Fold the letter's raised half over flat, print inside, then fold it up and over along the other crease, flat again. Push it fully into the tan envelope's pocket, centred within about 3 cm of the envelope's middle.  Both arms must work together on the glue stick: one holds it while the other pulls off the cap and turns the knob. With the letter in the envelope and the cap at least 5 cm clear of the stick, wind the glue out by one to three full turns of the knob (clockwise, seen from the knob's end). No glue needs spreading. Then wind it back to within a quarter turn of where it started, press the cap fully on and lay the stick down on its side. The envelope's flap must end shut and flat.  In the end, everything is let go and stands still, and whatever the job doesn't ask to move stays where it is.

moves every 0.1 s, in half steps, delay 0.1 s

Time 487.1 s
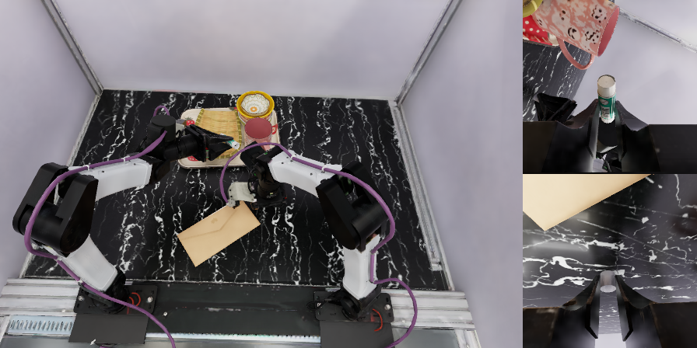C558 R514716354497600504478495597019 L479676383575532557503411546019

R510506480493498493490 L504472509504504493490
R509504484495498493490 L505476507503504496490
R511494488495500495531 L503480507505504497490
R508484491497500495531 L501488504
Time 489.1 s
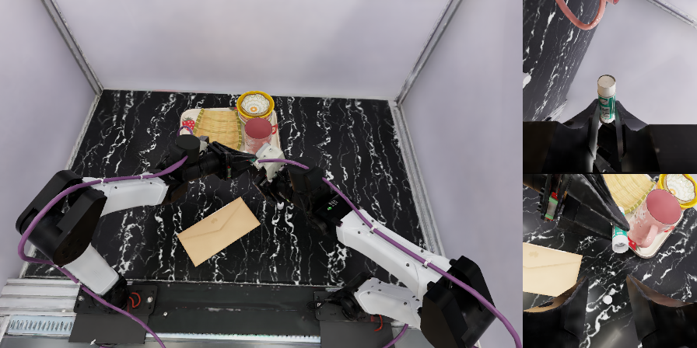C558 R504677355440543567565478572049 L496677369579530554502411546019

R490444518514502523500 L494494491502494498490
R491446516514502521500 L496496487
R493450515513502517500 L496496487
R494460511512500513500 L496496489
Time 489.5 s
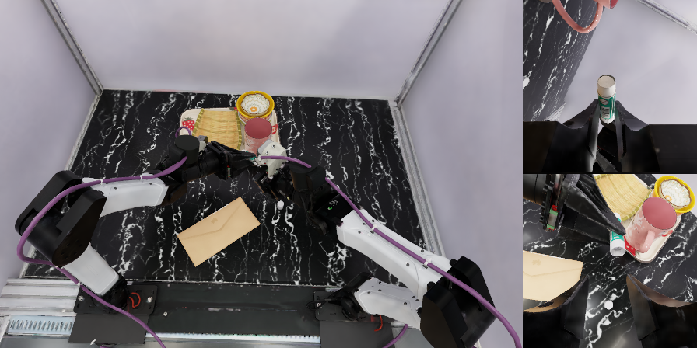C558 R503673356439538569568480571049 L495677369578530556501411546019

R495472507509500508500 L499494494
R497484504505500505500 L500496498
R498492502
L500504500
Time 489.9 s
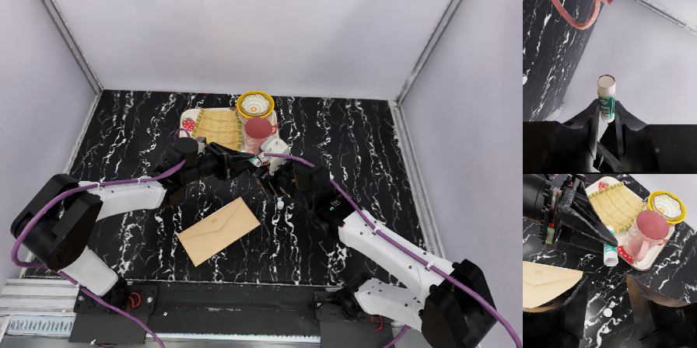C558 R502670357437533571568480570049 L495675368577528557500411545019

L500504500
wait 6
R498502502519488475500
R495504503542478451500
R493506505569466422500
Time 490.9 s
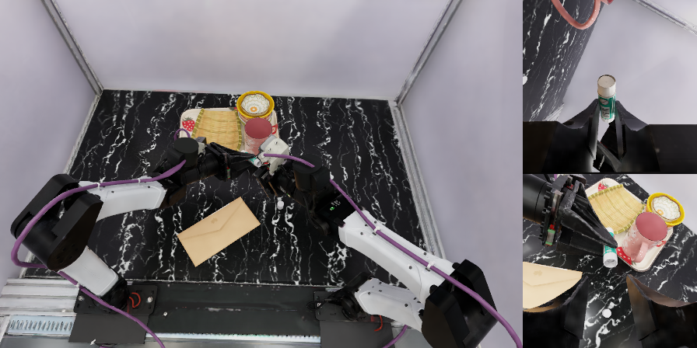C558 R502669357437532570565472571049 L495675368577528557500411545019

R491508506587458403500
R492514509599454389500
R497522514605454382500
R501526516608454379500
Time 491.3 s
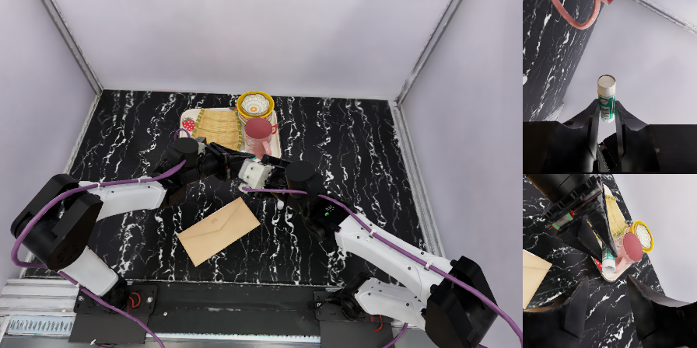C558 R500669357435531569533430563049 L495675368577528557500411545019

R498518518610452379500
R496510518588462403500
R491506515569470428500
R487504512543482456500
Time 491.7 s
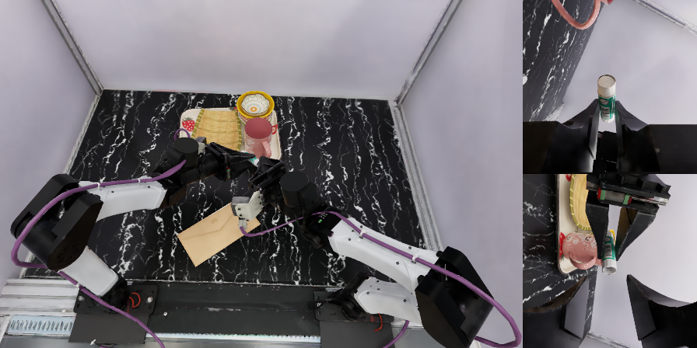C558 R500672359437533570479406526049 L495675368577528557500411545019

R488508510526488473500
R491514506513494484500
R493514505508498489500
R495512503505498493500
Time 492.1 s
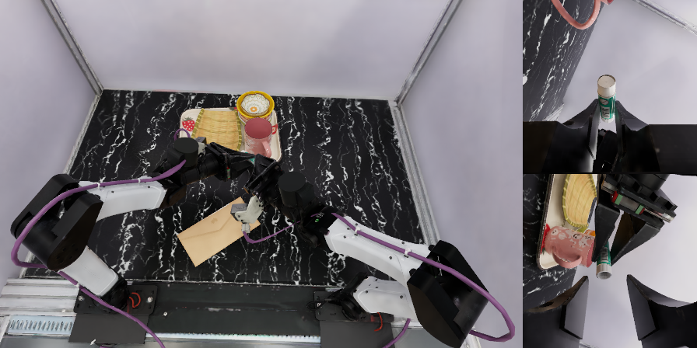C558 R499671361436532570466407512049 L495675368577528557500411545019

R498512502503500495500
R498512500503500495500
R498512500
R498514500
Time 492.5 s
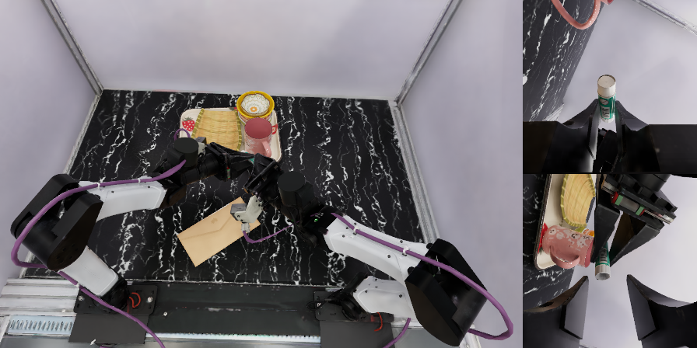C558 R499671361437531571465407510049 L495675368577528557500411545019

R498514498
R500510498
R500506498
hold
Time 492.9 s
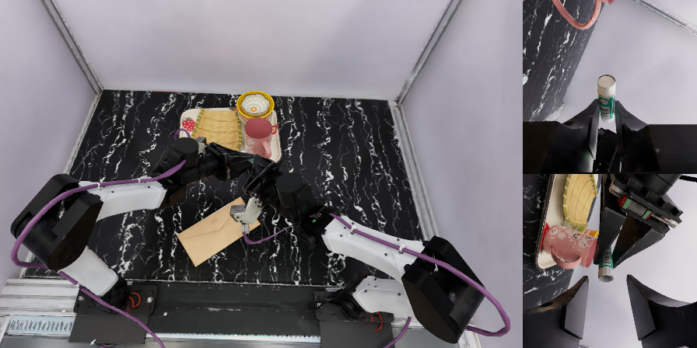C558 R498672361437532571463407510049 L495676368577529557500411545019

hold
R500506500
R498510502
R498510502
R498506502
hold
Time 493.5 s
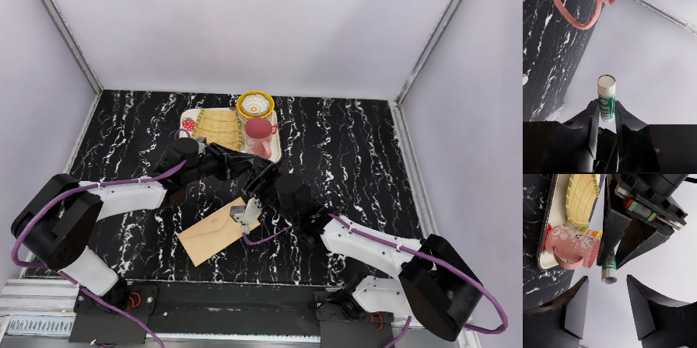C558 R498674361437533571463408510049 L495676368577529557500411545019

hold
R500498502500500502460
R500498500500500500460
R500498500500500500464
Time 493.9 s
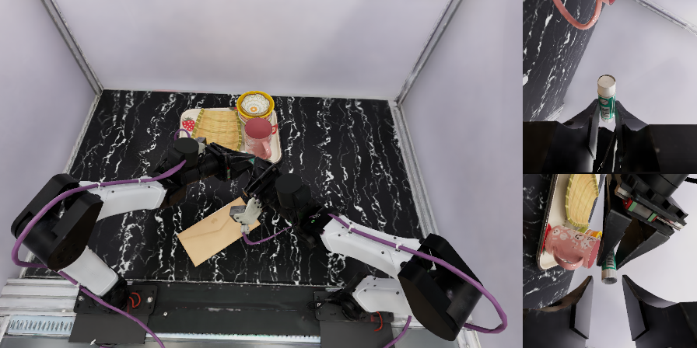C558 R498674361437532571463407510018 L495676368577529557500411545018

R500500500500500500483
R500500500500500500483
R502500500500500500483
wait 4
R500498502466516536490
R500496502435532573490
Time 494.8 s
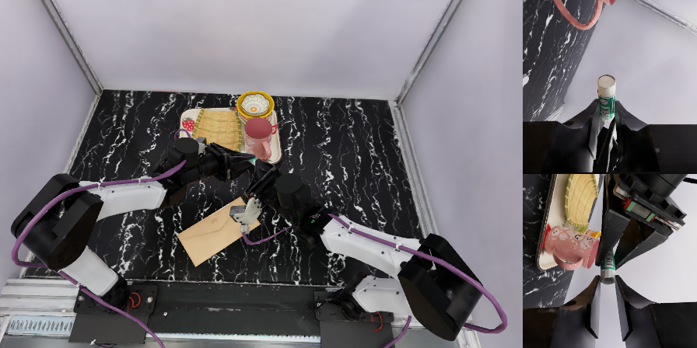C558 R498674361437532571465407511018 L495676368577529556501411545019

R499492504406546604490
R499488506390554621490 L500494500
R499486504383558630490 L500492500
R501486504377560635490 L500492498
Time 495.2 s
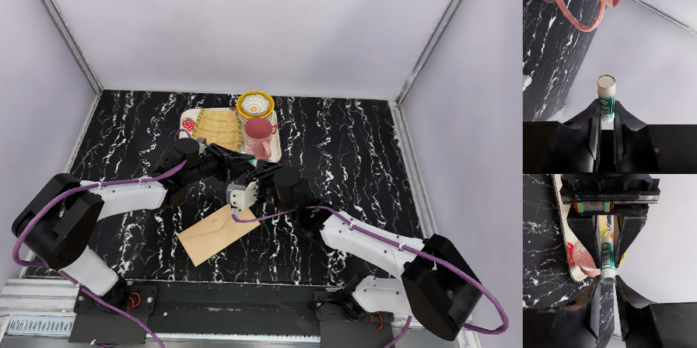C558 R498674362438533571508412547018 L495677368577530557501411545018

R501488504377562639490 L501492496
R504488503374562640490 L503492496
R504490503372564642490 L503492496
R504492503370564643490 L501492496
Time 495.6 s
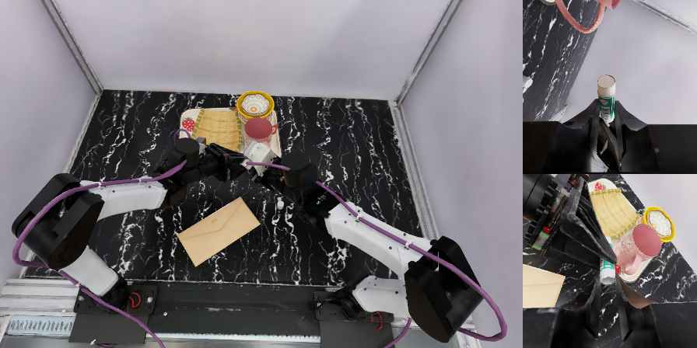C558 R499673363437532570563468571018 L495677368576530557502410545018

R504494503368564643490 L500492498
R504496503368564643490 L500492500
R502500502368564643490 L500494500
R502504500367564645490 L500496500
